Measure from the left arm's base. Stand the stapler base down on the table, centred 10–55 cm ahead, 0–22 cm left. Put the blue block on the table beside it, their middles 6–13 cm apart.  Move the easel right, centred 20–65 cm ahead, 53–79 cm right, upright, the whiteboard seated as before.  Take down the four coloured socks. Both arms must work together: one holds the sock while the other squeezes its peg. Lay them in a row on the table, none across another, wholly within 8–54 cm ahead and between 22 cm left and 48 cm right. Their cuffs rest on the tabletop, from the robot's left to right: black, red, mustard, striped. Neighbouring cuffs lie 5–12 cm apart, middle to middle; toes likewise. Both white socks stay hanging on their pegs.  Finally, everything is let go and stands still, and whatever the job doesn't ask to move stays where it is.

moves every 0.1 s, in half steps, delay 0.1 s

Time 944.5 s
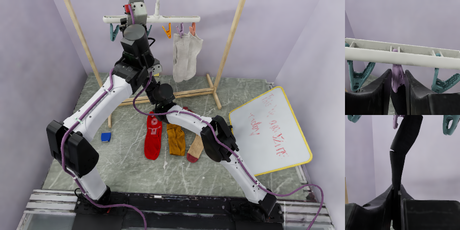C555 R464623406455440567583500555006 L464594409466484593594502535020

R500504498 L492498494
R500504498 L492498494
R500504498 L494498494
R500504500 L494498494
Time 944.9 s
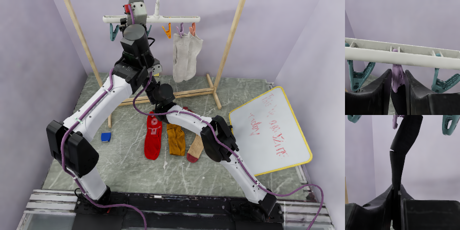C555 R464623406455440566583500555006 L464594409466484593594502535020

R500506500 L496500494
R500508500 L496502496
R500508500 L498504498
R500508502 L498510502
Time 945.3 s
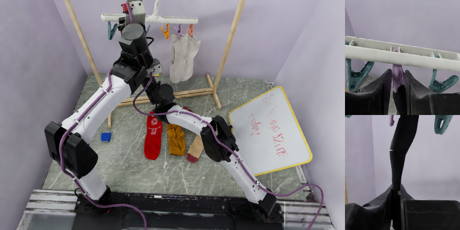C555 R464622406456439566583500555006 L463592408465483592594501535020

R500506502 L500512502
L500512502
L500508502
hold
